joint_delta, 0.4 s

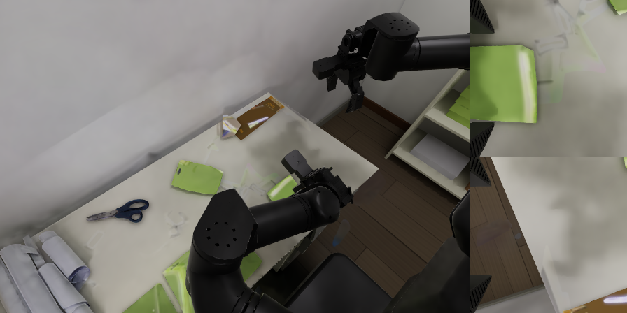R joints -110 -60 108 -106 -6 70 91, 472 -371 164, -5 -13 -99, 93 -38 0, 108. L joints 86 161 65 -122 151 -19 74, 372 -51 20, 33 -1 -94, -5 -100 0, 107. Camera 210 320 775, 44 -37 -82, -65 -76 0

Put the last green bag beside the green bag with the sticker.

L445471517484540530496501
